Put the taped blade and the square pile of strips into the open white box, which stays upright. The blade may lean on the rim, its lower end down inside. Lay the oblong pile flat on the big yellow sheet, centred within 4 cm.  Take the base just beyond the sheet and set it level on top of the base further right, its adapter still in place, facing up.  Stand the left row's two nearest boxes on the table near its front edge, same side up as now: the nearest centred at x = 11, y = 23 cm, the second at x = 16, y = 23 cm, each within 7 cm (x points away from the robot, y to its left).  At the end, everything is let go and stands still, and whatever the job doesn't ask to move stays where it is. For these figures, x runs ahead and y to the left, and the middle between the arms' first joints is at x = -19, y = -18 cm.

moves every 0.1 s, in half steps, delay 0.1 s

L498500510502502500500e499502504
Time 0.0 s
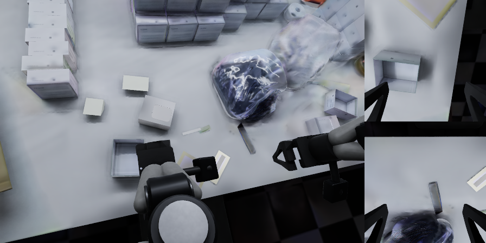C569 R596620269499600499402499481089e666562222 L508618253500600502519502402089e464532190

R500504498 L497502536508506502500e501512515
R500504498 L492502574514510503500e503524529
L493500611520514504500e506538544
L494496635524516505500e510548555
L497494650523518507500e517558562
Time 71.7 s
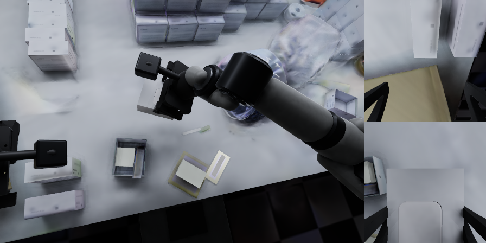C569 R509618302456589510520499598075e599567255 L440611256487599497519500402089e461523177

R498492498
R498494500
hold
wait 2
R504500501e504498501
R517504507e516496501
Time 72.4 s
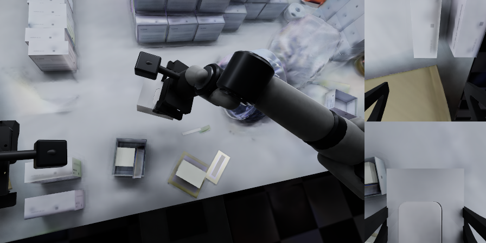C569 R509618302455589509520500598075e600567255 L440611256487599497519500402089e461523177

R537508517502498500490e534496503
R558512525e553496502
R576514529502496500490e569494499
R590514530504496503490e582490497
R605512528504496501490e593484492
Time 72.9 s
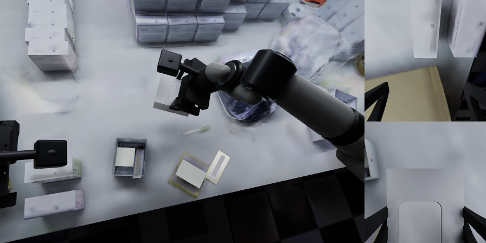C569 R521619306454588508518500598075e611566255 L440611256487599497519500402089e461523177

R617510525504496499490e598476486
R623502518502494500490e602468479
R627496508502492500490e605458471
R630490501502492498490e603450465
R630484490503492496490e596444457
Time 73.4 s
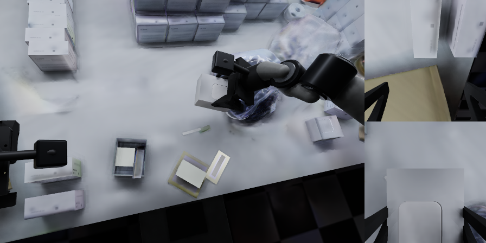C569 R549619310452587508512498599075e635558250 L440611256487599497519500402089e461523177

R626482482501492496490e589440452
R617478474499492496490e579438448
R606476468499492496490e567438446
R595472463498494498490e558438444
R581474463498494498490e547442448
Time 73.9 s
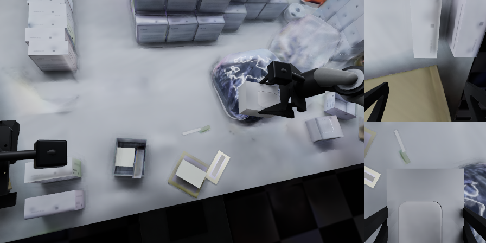C569 R577612304453588504504498600075e654544239 L440611256487599497519500402089e461523177

R568478464499494496490e536450452
R553482467498494498490e526458460
R536486474e518468471
R523492486e510482481
R510498492e503492493
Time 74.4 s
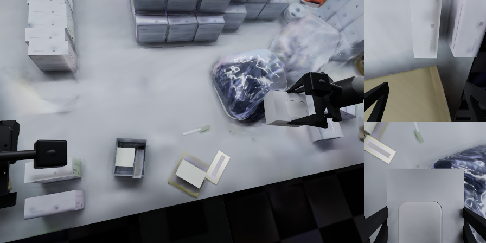C569 R591607297455589501501499600075e662533229 L440611256487599497519500402089e461523177

R501502496
R497502495
R496502497
R496502497
R498502498
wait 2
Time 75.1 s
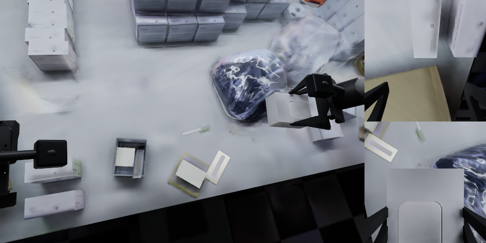C569 R591607296455589501500499600075e663533228 L440611256487599497519500402089e461523177

hold
R504504503e500502502
R516508513e502506500
R535516527499500504490e504512501
R559524542501500506490e507516497
R583538543501500504490e509520496
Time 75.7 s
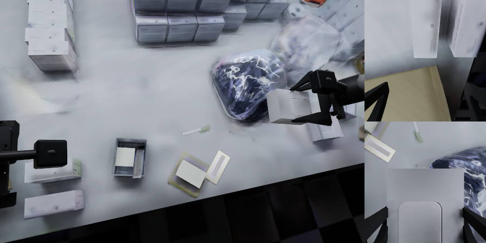C569 R594607300451587501498498600075e663534228 L440611256487599497519500402089e461523177

R599544537501498504490e509522494
R614548530500496502490e509524494
R629552519498496498490e510526492
R635552506498494498490e510526490
R638554490499492496490e510524490
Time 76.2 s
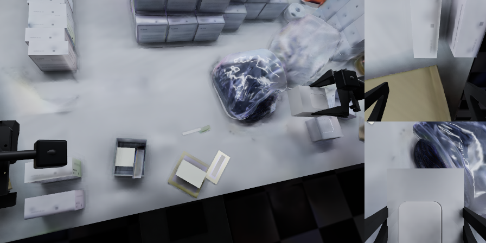C569 R619616309448586500494496600075e665539226 L440611256487599497519500402089e461523177

R639554474498494491490e511522488
R629546464496492491490e508520489
R616538459496492491490e508518491
R599532462496494491490e505514493
R574524465495494493490e503512494
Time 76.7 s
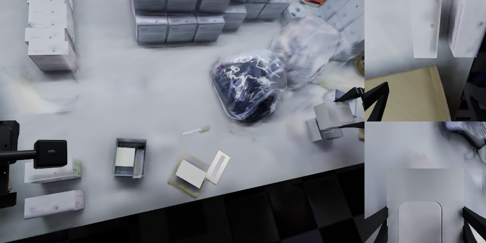C569 R650626303453588496486497599075e667544224 L440611256487599497519500402089e461523177

R547514477497496495490e502508498
R520506490e500504500
R511504496
R508502500
R506502499
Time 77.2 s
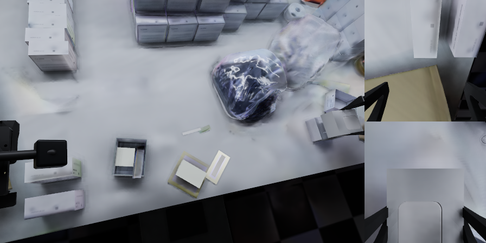C569 R657629299455589493483499599075e668545223 L440611256487599497519500402089e461523177

R506502499
R506502499
R504500501
hold
hold
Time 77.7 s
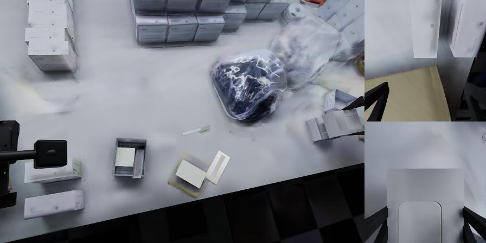C569 R658629299455589493483499599075e668545223 L440611256487599497519500402089e461523177

hold
R498512500
R496522501
R493526503
R492526500
R496522501
R497518504
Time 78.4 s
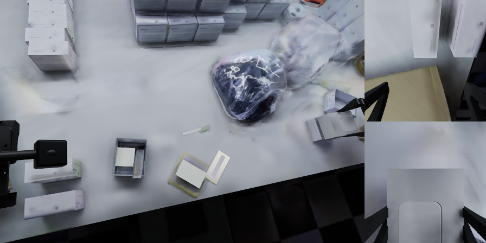C569 R658633299456589492483500598075e667548224 L440611256487599497519500402089e461523177

R497510504
R495504503
R497500504502502500516
R497500504502502500516
R497500504502502502515
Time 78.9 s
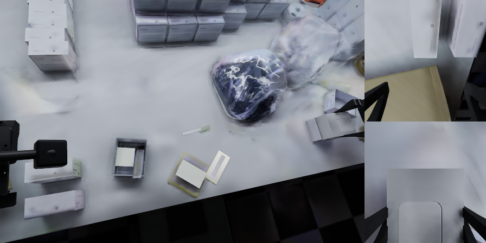C569 R658635299456589493483500599080e667550224 L440611256487599497519500402089e461523177

R495502503
R498502500
hold
hold
R498486500
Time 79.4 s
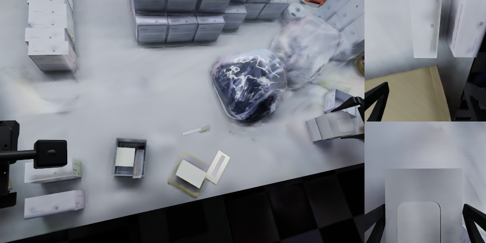C569 R658635299456589493484499599089e667549224 L440611256487599497519500402089e461523177

R498470500
R495438493
R490414490
R491420496
R496442497
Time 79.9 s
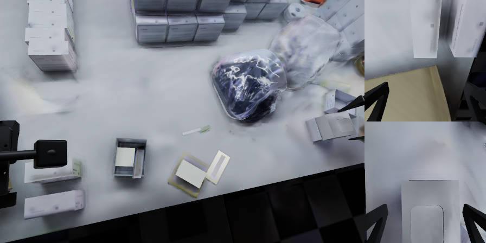C569 R655624297454589492483500599089e669541222 L440611256487599497519500402089e461523177

R497478493
R497498493
hold
hold
hold
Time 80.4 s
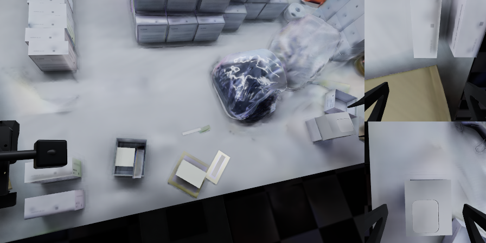C569 R655619297456589493484499599089e669534220 L440611256487599497519500402089e461523177

hold
hold
hold
hold
hold
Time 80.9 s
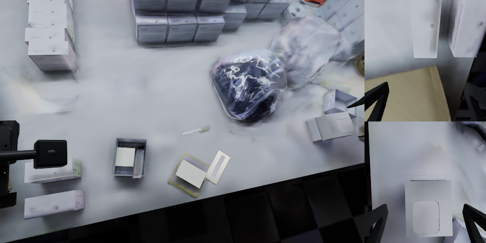C569 R655619296456589493484499599089e669534220 L440611256487599497519500402089e461523177

hold
hold
hold
hold
hold
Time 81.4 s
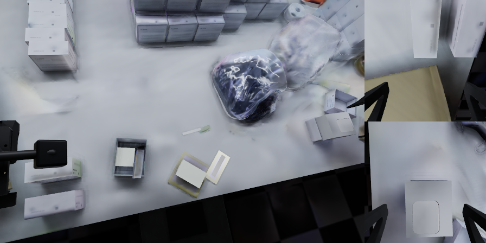C569 R655619296455589493484499599089e669534220 L440611256487599497519500402089e461523177

done
